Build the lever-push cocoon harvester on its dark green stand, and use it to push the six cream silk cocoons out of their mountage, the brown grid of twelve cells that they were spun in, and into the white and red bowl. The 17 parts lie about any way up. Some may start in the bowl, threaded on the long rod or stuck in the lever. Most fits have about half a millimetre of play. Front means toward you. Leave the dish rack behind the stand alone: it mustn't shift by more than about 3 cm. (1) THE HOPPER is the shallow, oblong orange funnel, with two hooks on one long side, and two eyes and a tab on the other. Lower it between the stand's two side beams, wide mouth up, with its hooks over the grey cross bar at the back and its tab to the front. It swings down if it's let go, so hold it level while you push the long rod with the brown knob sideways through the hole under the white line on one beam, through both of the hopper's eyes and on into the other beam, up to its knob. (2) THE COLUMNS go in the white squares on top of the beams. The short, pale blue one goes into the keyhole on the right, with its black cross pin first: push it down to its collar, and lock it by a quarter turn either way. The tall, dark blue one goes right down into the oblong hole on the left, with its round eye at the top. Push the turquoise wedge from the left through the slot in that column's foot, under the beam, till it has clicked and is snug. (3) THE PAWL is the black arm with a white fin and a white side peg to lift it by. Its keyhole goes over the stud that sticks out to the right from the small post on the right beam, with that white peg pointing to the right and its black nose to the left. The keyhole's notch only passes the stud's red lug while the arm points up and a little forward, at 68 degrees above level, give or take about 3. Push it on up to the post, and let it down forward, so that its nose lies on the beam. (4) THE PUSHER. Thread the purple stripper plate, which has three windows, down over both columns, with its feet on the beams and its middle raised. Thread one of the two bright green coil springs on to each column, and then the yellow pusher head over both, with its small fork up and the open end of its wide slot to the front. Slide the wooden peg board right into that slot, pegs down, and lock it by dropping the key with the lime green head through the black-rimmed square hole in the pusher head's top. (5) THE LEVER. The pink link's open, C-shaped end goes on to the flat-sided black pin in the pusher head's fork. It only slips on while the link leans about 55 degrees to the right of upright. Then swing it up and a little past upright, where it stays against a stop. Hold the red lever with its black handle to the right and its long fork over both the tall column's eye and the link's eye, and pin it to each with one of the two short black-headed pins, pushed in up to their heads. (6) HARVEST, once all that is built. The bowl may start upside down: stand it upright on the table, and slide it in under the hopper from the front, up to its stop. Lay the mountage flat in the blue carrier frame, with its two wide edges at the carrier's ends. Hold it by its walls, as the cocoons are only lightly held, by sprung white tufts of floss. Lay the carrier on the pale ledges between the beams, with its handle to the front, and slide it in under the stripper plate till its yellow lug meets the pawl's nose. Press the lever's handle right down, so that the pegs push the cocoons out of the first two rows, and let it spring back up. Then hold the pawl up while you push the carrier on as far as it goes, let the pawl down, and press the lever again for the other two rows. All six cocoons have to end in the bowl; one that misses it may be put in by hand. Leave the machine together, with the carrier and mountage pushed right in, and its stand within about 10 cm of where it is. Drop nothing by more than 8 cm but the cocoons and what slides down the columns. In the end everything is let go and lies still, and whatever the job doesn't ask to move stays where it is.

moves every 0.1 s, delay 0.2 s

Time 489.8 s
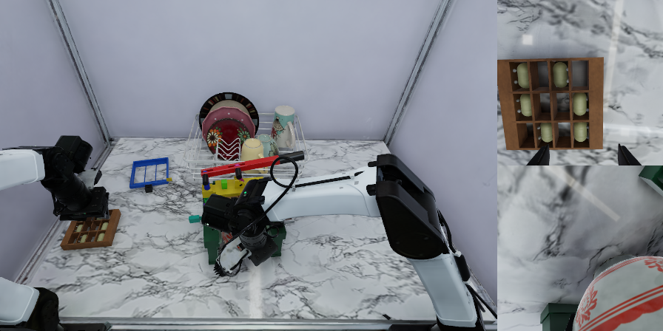C539 R507658347509594532440480577007 L401648364497596527599500513054

R499499498
R499499499
R499499499
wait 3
R499499498500500500524
R499499497500499500524
R499499498500499500520
hold
R499491496
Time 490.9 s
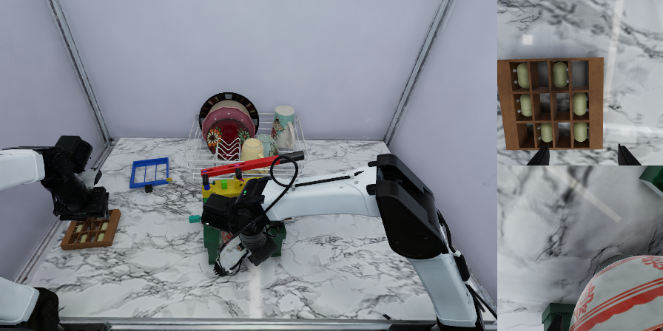C539 R507658347509595531440481577029 L401648364497596527599500513054

R499482493
R497473490501502502500
R496466486502504505500
R496467485504509511500
